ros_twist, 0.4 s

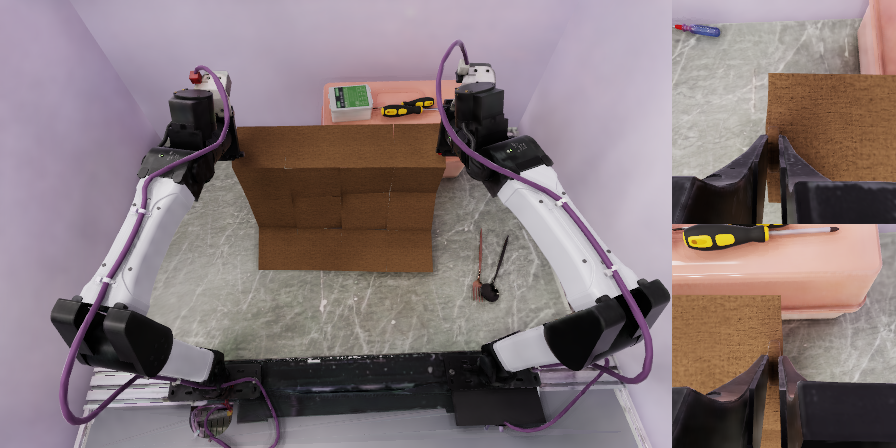R 425 -210 318, 87 -4 -49, -6 -100 -1, 9. L 444 237 310, 87 -3 -49, -3 -100 0, 9. Camera -82 22 875, 48 0 -88, -3 -100 -2

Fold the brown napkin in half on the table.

right_twist: {linear: {x: 0.035, y: 0.006, z: 0.194}, angular: {x: 0.00, y: -0.01, z: 0.05}}
right_gripper: {position: 0.000}
left_twist: {linear: {x: 0.015, y: 0.005, z: 0.198}, angular: {x: 0.00, y: -0.01, z: 0.05}}
left_gripper: {position: 0.000}
